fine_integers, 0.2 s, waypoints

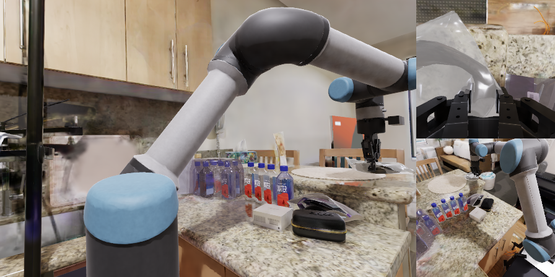R 760 -98 187, 0 0 -100, -100 0 0, 25. Camera -94 -283 280, 63 78 2, 78 -63 -4
75986,-9827,18725,22184,-22186,-46,2538

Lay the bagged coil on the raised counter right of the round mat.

75973,-9685,18531,22203,-22172,-49,5
